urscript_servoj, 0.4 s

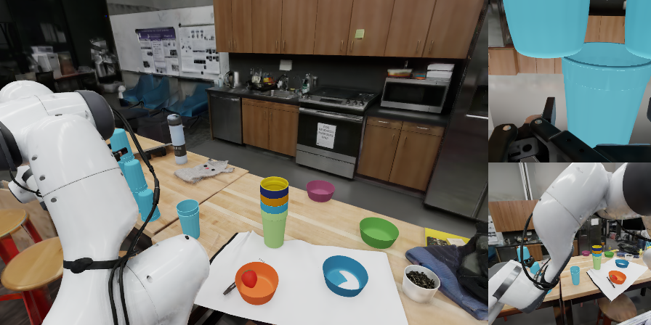R joints 79 31 -3 -102 -98 91 132, 589 -404 284, -12 -99 9, 99 -12 0, 88. Camera -299 156 653, 47 -77 -43, -86 -51 -4
servoj([1.3819, 0.5374, -0.0475, -1.7741, -1.7097, 1.5928, 2.3117])
rq_move(0)

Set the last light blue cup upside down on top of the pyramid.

servoj([1.4284, 0.5157, -0.0303, -1.8008, -1.6749, 1.5401, 2.3134])
